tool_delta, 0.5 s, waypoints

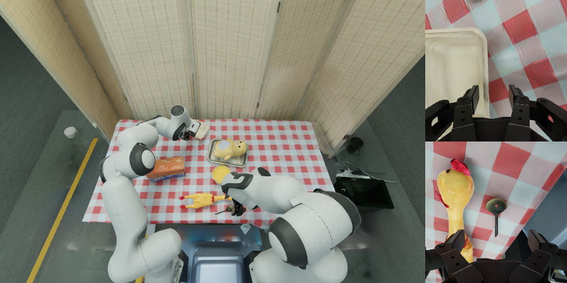R 86 1126 350, -40 91 -14, 34 0 -94, 85. L -147 1140 815, 10 97 22, -39 24 -89, 40. Camera 1198, 0 83 56, 100 0 0

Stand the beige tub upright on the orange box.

R500500500500500500501 L496488513501499500500
